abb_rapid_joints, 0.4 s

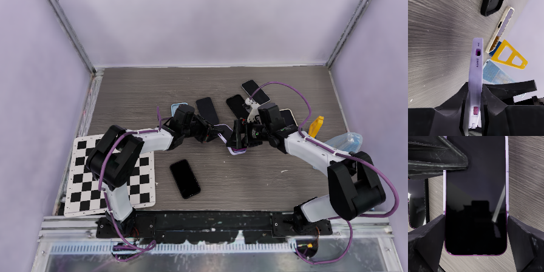R joints 24 82 45 -10 -24 18, 287 -92 94, 41 63 -66, 39 -78 -50, 75. L joints -33 106 54 15 21 -88, 338 -31 83, 43 -71 -56, 47 -35 81, 11. Camera -162 16 953, 48 1 -87, -1 -100 -2
T_ROB_R: MoveAbsJ [23.8,82.4,45.5,-9.6,-24.1,17.9], vmax, fine, tool0;
T_ROB_R: g_MoveTo 74.6;
T_ROB_L: MoveAbsJ [-33.3,106.0,54.0,15.3,20.6,-87.8], vmax, fine, tool0;
T_ROB_L: g_MoveTo 11.5;

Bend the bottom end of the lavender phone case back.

T_ROB_R: MoveAbsJ [24.3,82.5,45.3,-10.1,-25.3,16.4], vmax, fine, tool0;
T_ROB_R: g_MoveTo 57.9;
T_ROB_L: MoveAbsJ [-33.3,105.3,54.5,15.6,21.4,-88.3], vmax, fine, tool0;
T_ROB_L: g_MoveTo 0.0;
